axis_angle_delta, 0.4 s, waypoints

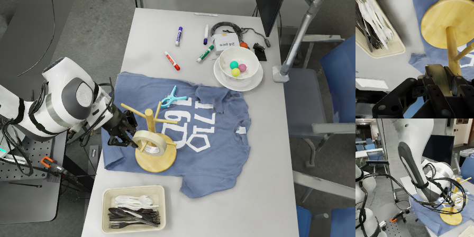R 488 -97 193, 48 -31 -82, 38 92 -12, 26. Camera 597 -419 997, 4 44 -90, 100 -7 1

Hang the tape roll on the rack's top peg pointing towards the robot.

position: -3.5 -7.0 7.8; rotation: 0.51 0.85 0.15 13.7; gripper: 0.0
